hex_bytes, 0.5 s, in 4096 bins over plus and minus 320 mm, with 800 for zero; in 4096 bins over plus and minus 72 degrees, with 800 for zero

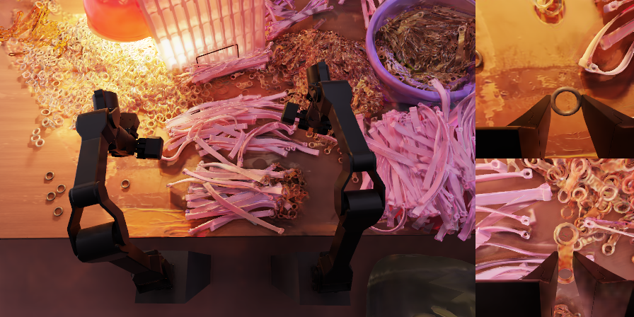R 220 790 378, 7 99 12, 95 -3 -31, 10. L -300 786 299, 2 99 11, 100 -1 -8, 24. Camera 879, 0 94 34, 100 0 0

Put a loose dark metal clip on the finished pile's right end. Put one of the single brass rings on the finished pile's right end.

5577CB7A57F068251FFFF800800800800800800D3C
